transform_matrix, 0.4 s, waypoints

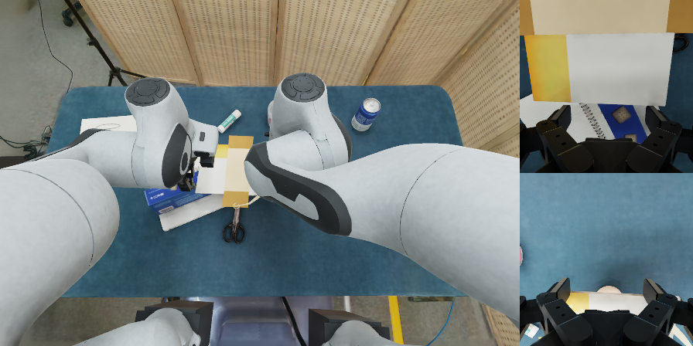R 442 -29 152, 0 2 -100, -100 -1 0, 85. L 417 204 149, -1 -1 -100, -100 -1 1, 85. Camera 147 17 839, 37 2 -93, 6 -100 1
right matrix: 0.013 -1.000 0.003 0.442 -1.000 -0.013 0.019 -0.029 -0.019 -0.004 -1.000 0.152; gripper: 0.085
left matrix: 0.010 -1.000 -0.009 0.417 -1.000 -0.010 -0.013 0.204 0.013 0.009 -1.000 0.149; gripper: 0.085

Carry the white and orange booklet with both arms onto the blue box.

right matrix: 0.153 -0.988 -0.008 0.444 -0.988 -0.153 0.024 0.030 -0.024 0.004 -1.000 0.152
left matrix: 0.157 -0.988 0.002 0.387 -0.987 -0.157 -0.017 0.241 0.017 0.001 -1.000 0.150
